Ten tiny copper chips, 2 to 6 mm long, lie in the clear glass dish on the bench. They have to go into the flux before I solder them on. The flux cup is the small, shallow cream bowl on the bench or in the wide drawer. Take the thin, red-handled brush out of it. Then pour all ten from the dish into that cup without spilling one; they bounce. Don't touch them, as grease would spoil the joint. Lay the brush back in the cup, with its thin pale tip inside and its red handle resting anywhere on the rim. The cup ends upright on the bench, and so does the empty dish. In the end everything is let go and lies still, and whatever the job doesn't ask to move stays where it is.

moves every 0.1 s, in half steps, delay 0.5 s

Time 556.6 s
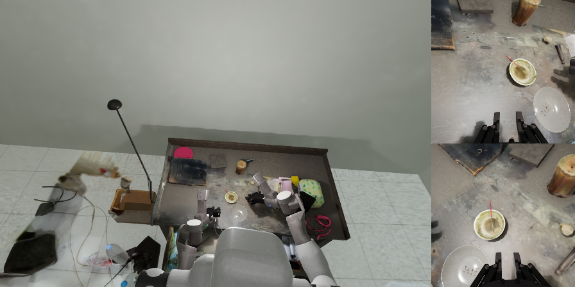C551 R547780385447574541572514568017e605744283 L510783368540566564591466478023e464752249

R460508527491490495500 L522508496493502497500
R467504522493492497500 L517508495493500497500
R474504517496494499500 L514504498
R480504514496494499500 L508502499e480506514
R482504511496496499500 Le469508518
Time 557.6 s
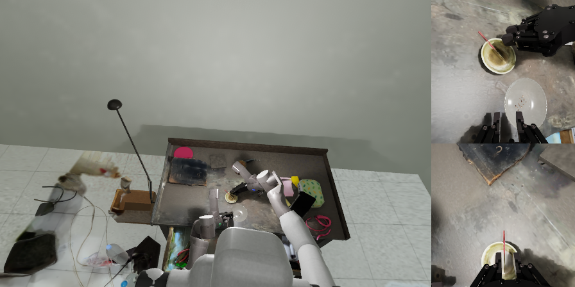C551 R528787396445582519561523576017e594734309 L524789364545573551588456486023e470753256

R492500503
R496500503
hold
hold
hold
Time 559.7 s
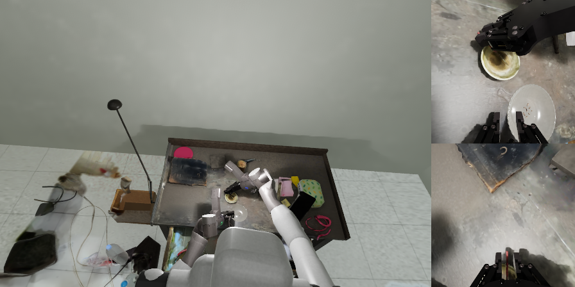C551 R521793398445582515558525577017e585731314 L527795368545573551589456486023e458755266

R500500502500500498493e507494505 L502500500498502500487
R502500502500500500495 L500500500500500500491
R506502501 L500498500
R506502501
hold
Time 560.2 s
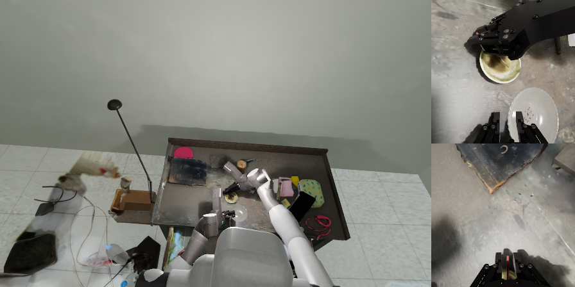C551 R519795399445582515558525577014e584731314 L528796369545574550588456485018e455755269

hold
R500502498500500500491 L500500500500500500491
R500500500500500500491 L500500500500500500491
hold
hold
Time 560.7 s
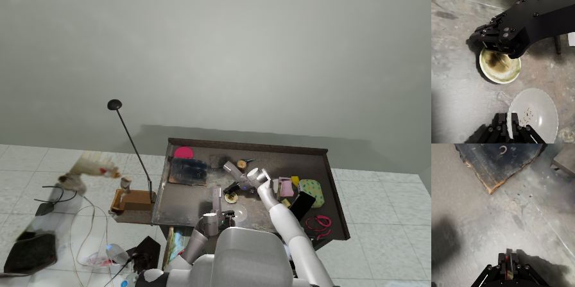C551 R520795399446583515559525577009e584730315 L528796369545574550589456485009e455755269

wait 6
R500480500
R500460500
R523452514 L499484504502500502496
R545458527 L497468509505502505496e489498518
R547472526 L498466511505502503496e484498523
R549482528 L494468521510504509496
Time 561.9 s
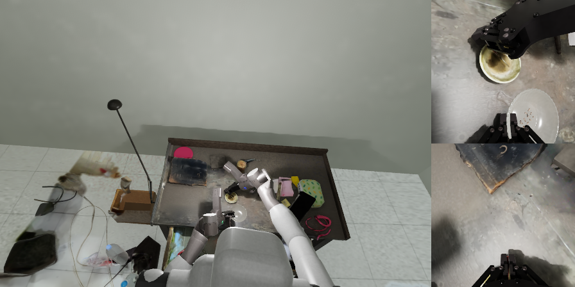C551 R520794399446583514559525577002e585729315 L528796369545574550589456485005e454755270

R558486529 L489470528515506514496
R564488532 L491470530516506513496
R562494532 L489472530516506513496
R565500534 L487470533517508515496e474492539
R558500529 L489472530515506514496e476492537
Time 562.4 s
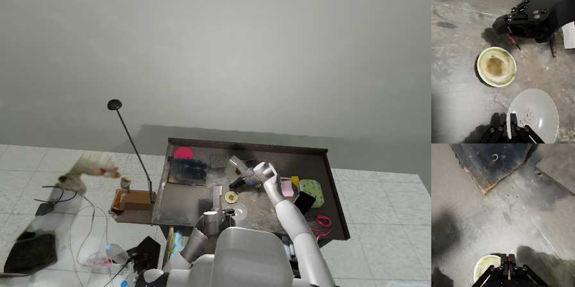C551 R528786403445582514558525577002e590725318 L527791371543574552590460483005e453754273

R549500524 L488472535517506515496
R543502523 L487470541521508519496
R527502514 L483474545522510521496
R507500505 L481478546522510521496
R496500501 L481484546522510523496
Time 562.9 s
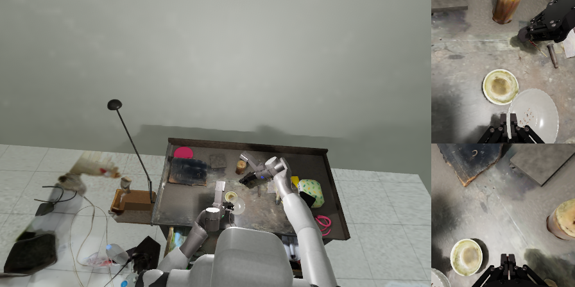C551 R544785411445582514558525577002e592719322 L524784378537571560593474473005e449753280

L481486546524510522496
L481490544522508521496
L481494542520508521496
L489496528513506514496
L490496522512504510496
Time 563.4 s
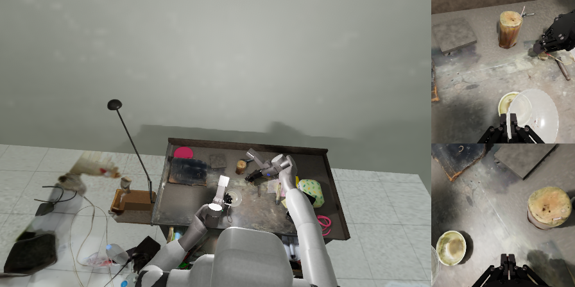C551 R549785413445582515559525577002e591714325 L521778389530565570593496463005e444750289

Re509492503 L490496522512504510496
Re511492502 L490500522510504510496
R510502500 L491498520510502509496
L492498514507502507496
L492500512505502507496
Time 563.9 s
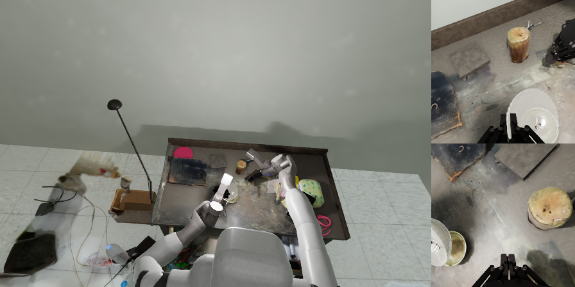C551 R549785413445582515559525577002e591714325 L518776397527557578590514458005e439746296

R498502498 L491500516507502507496
L493498517507502507496
L492500514505502507496
L495498507
L496500503
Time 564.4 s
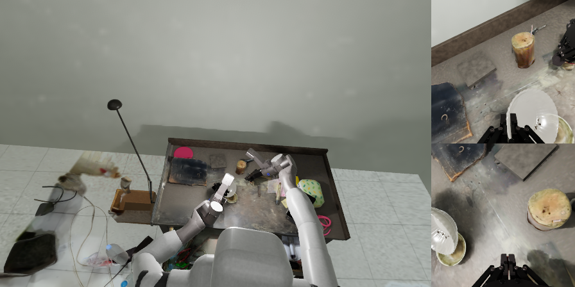C551 R549784414445582515558525577002e592713325 L516776401525554581587524457005e437744298

L496500503
L496500503
L496498503
hold
hold
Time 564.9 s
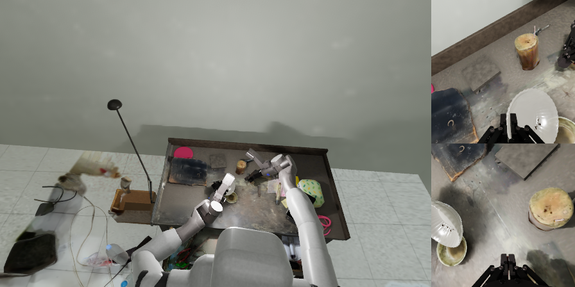C551 R549785413445583514558525577002e592713325 L516776403524552582586528457005e437743300

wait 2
L504502497507500503496
L505502495514500508496
L510510486518500513496
L515512483523502516496
L521514478523502516496
L517512479523500516496
L517508479523500516496
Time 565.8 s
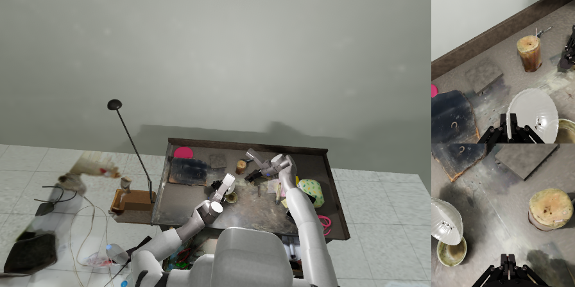C551 R549785413445582515558525577002e592713325 L515775403522547585585533459005e437744299

L515508479521502517496
L515506481518502513496
L513504484518500511496
L512504486516500509496
L510506488512500510496
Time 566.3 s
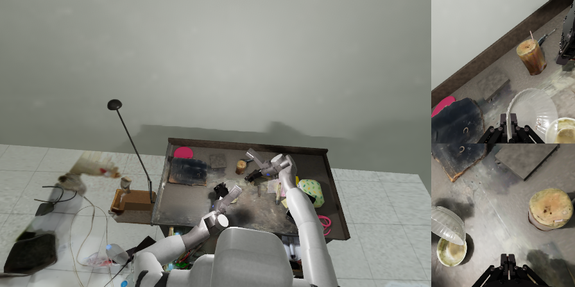C551 R549785413445582515558525577002e592713325 L518776400516529594578554470005e439745298

L508504488510500509496
L508504488509500507496
L508504488511500506496
L508504488512500508496
L508504488510500509496
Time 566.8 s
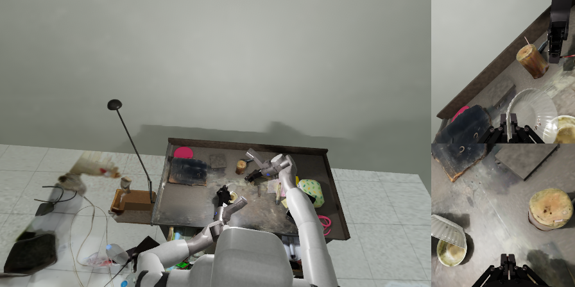C551 R549785413445582515558525577002e592713325 L520776397514516598572566479005e443747297

L509502490509500507496
L509502490511502506496
L508502488512502508496
L508502488512500508496e516508487
L510500490511500506496e520510484
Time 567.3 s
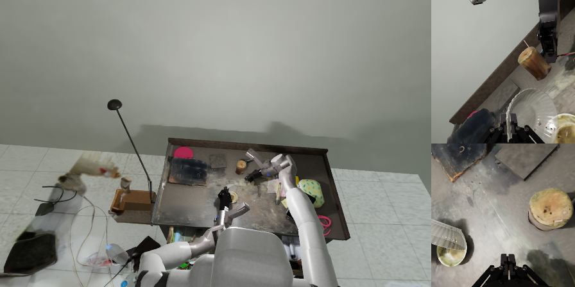C551 R549785413445582515558525577002e592713325 L521776395513507599567573486005e445747297

L506506489509498507496
L505504491509498507496
L509502490509500507496
L508502488512500508496
L505504493507500505496
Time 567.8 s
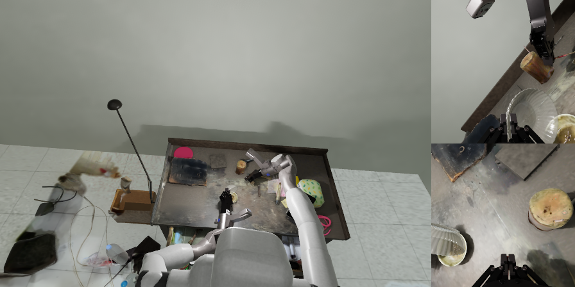C551 R549785413445582515558525577002e592713325 L523775392514496599562578494005e448748296

L504504497e506504489
Le502504489
hold
hold
hold
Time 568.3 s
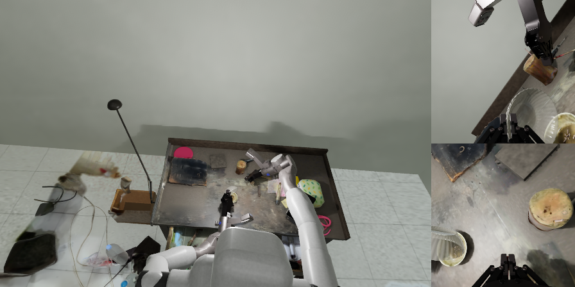C551 R549785413445582515558525577002e592713325 L524775391514489598557582502005e451749295

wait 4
L497500505493500495496
L493500509486500490496
L487498516477500486496
L483498521471500483496
L482492523470500479496
L482490523470500479496
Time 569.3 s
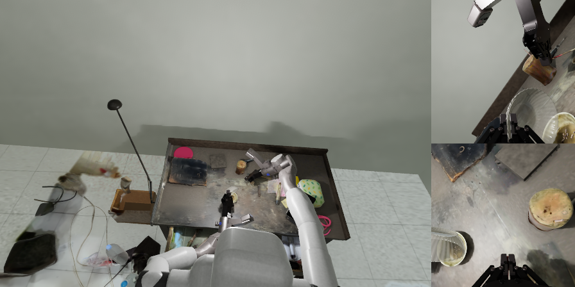C551 R549785413445582515558525577002e592713325 L525776391514491599558581500005e450750294

L482490523470498479496
L482488523468498479496e483498495
L485486517470498479496
L484484511470498477496
L496486490470496477496
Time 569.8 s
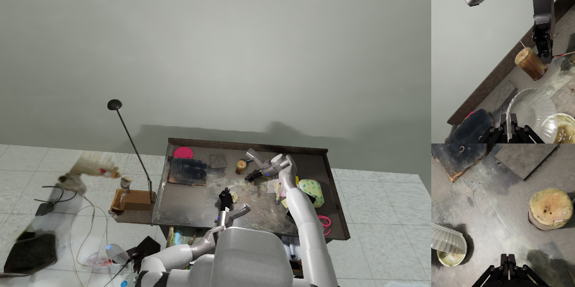C551 R549785413445582515558525577002e592713325 L522776395514514598570568480005e445749294

L502478475474492476496
L514492461473492472496
L513504459473492472496
L511516460471492473496
L512520461471492473496
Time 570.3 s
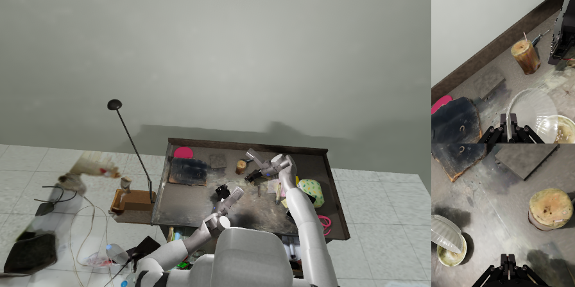C551 R549785413445582515558525577002e592713325 L518775398518539591582545465005e443749291

L510524464473490474496
L510528462473490474496
L512530461471492474496
Re509492503 L510530464471492474496
R480504489e513504496 L510530464471492473496
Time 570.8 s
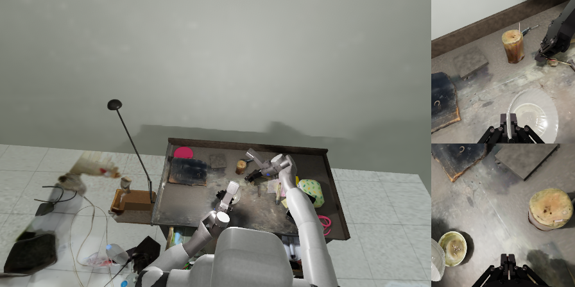C551 R549785413445582515558525577002e592713325 L522777388524556580592514463005e447752284

R468510479499500494499 L510532462471492473496
R439510466 L507528468476492478496
R428510462496498499499 L507524472479492481496
R430512461 L508520474481494483496e493500495
R431510463 L506520479483496485496e480498503
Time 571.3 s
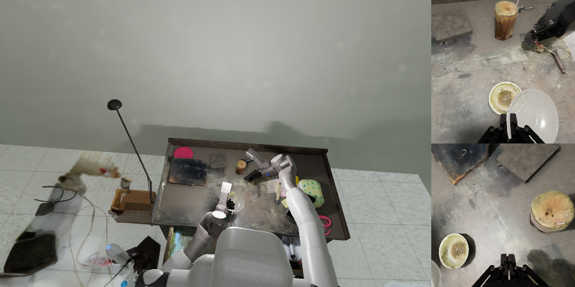C551 R548785414446583515559524577002e592714325 L525784378533568566594484470005e453754276

R437510466496498501499 L500520488490498491496
R446508469 L500516490493498493496
R453506476 L500514490493498493496
R466506477496498501499 L501510492493498495496e485498507
R470506481 L501510496e482498511
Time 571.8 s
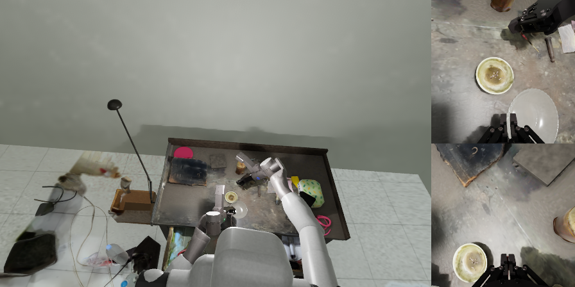C551 R534787407449585514560524576002e593719322 L528790371542573554591462481005e456755271

R473506484 L498512498
R475506484 L500512498
R479504483 L502510498498500500496
R479504485 L500510498
R479506485 L502510498e485498509
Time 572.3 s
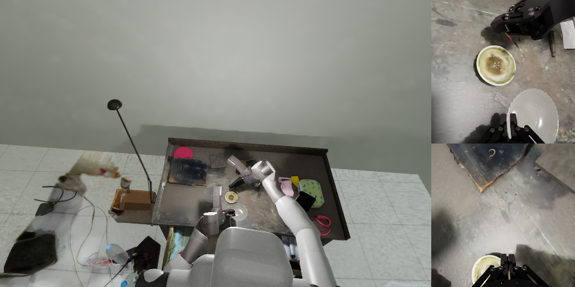C551 R525787402449585513560524576002e590722320 L528793369544573551589457485005e454754271

R479506485496500501499 L502508498e483498509
R484504487 L498506500500502500518
R488502490 L500502500500502498518
R493502493 L500502500500500500515
R493502493
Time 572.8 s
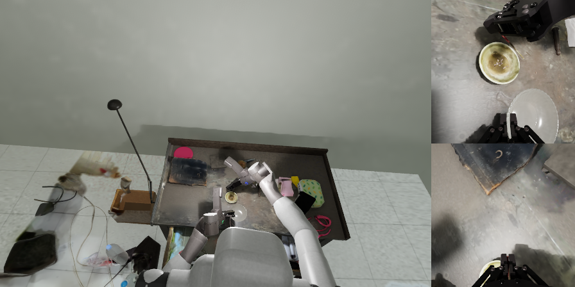C551 R522788401450585513560524577002e589723320 L528795369545574551589456486005e452754272

R493502493
R497502494
R499502496
hold
hold
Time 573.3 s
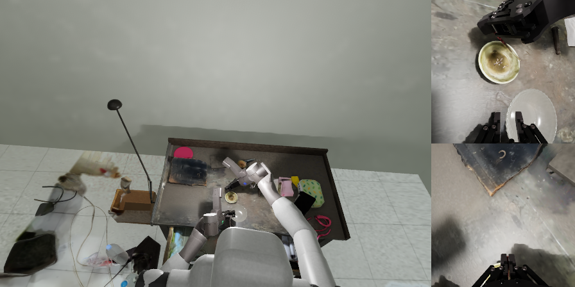C551 R520788400449585512560525576002e588723320 L528796369545574551589456485022e450754272

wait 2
R500510500
R500518500
R500522498
R498518498
R498512500
R498512500
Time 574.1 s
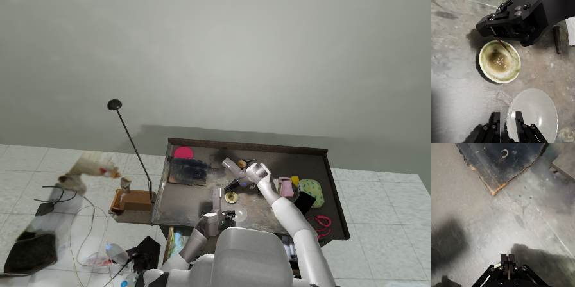C551 R520789399449585511560525576002e588723320 L528796369545574551589456485022e450754272

R500514500
R500516500
R500512500
R500506498500500500514
R500502500500500500512
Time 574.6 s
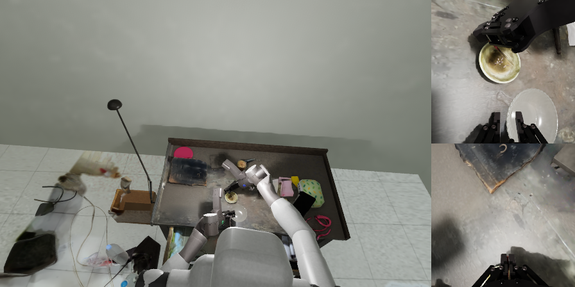C551 R520793399449585511560526576002e587724319 L528796369545574551589456485022e450754272

R498500500500500500509
hold
hold
hold
hold
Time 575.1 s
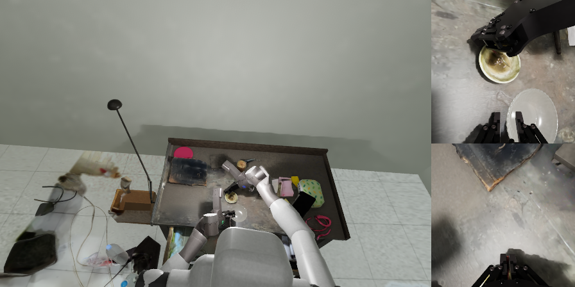C551 R520795399449585511560526576012e587724319 L528796369545574551589456485022e450754272

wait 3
R510484498 L490486491
R520470497 L483474483
R529450491 L475456472
R532440484 L470446465
R532432476 L467436463
R533432470 L467434461
R526446475 L473446470
R519458482 L480458477e474494492
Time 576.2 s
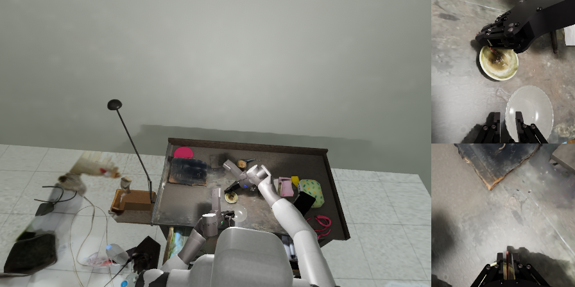C551 R523790398450586511560526576013e591724318 L526791366545574550589456485022e449754269

R510480488 L490478488e476496502
R503492495 L493492497
hold
hold
hold
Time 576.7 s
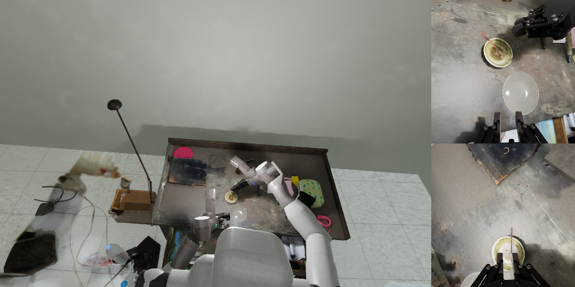C551 R530775393450586511560525576013e601723316 L519778358545574550588456486022e448753263

hold
hold
hold
hold
hold
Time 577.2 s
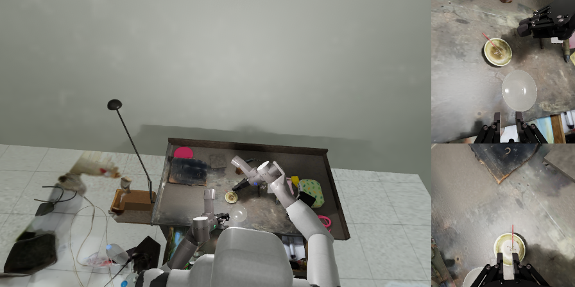C551 R530774392449585511560525576013e603723315 L519777357545574551589456485022e445753263

hold
hold
hold
hold
hold
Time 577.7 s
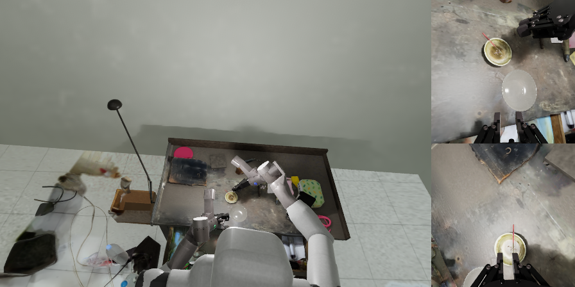C551 R530774392449585511560525576013e603723315 L519777357545574551589456485022e445753263

done
